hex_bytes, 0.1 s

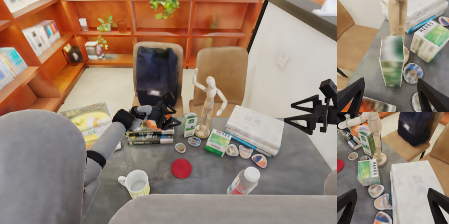R 422 406 390, -67 50 56, 64 0 77, 89. L 37 539 485, 84 48 24, 27 0 -96, 67. Base. Camera 674, 0 72 69, 100 -1 0

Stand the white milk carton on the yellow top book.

80080080080080080002D7FA8248837E08037FA3EC800800800
